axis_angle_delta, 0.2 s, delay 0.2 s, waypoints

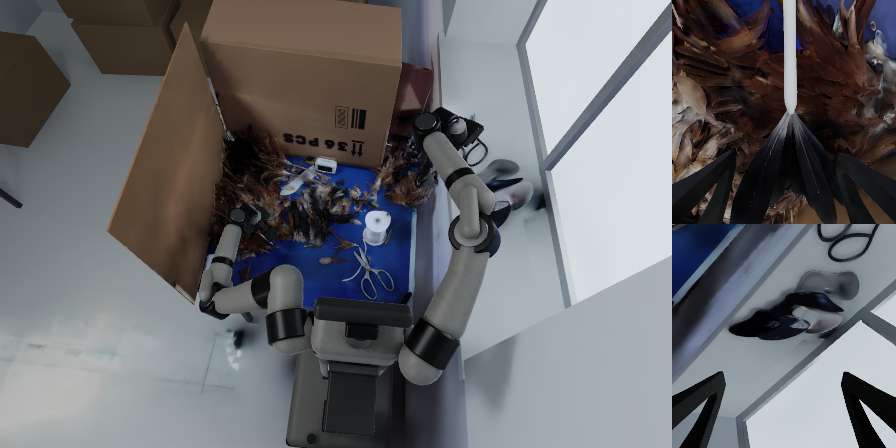R 512 -263 520, 12 -38 -92, 70 -63 35, 89. L 463 391 75, 14 20 -97, -82 57 0, 76. Camera -194 48 1392, 46 2 -89, 7 -100 1

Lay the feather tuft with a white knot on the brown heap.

right position: 0.1 0.0 0.0; rotation: -0.26 -0.87 0.41 0.1
left position: -0.9 -2.1 3.0; rotation: -0.22 -0.10 -0.97 0.7; gripper: 7.0
